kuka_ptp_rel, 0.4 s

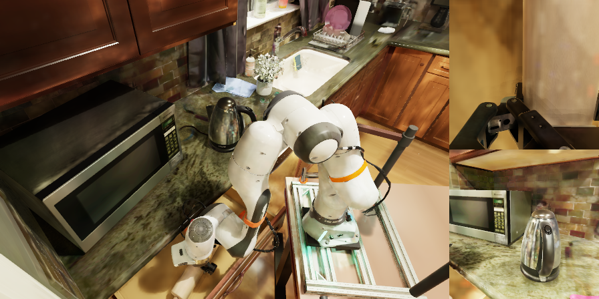R joints 19 25 3 -134 -31 161 -15, 480 198 -149, 11 -11 -99, -90 40 -15, 64. Camera 344 591 843, 6 -72 -69, -100 -9 0

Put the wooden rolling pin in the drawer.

PTP_REL {A1 -0.07, A2 0.04, A3 0.07, A4 0.05, A5 0.26, A6 -0.08, A7 -0.28}
GRIP(24.2)
